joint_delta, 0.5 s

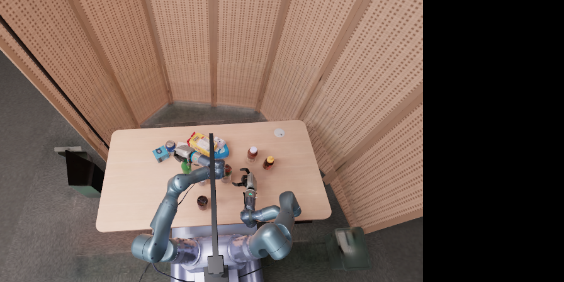R joints 39 -107 13 -99 -26 93 11, 411 -155 138, 51 82 -26, 85 -52 0, 85, tips -33 76 127, -47 151 132, -46 75 91, -54 66 71, -70 68 55. L joints -106 -105 -30 -42 -53 95 88, 479 142 243, -6 10 -99, 78 62 1, 48, tips -3 89 124, 12 132 140, 18 75 88, 38 79 89, 57 85 84. Camera -104 -6 1432, 51 -1 -86, -4 -100 -2

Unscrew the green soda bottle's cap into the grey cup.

R625636572318611537308470t504511492i500485502 L546616479298506535413508t500501499
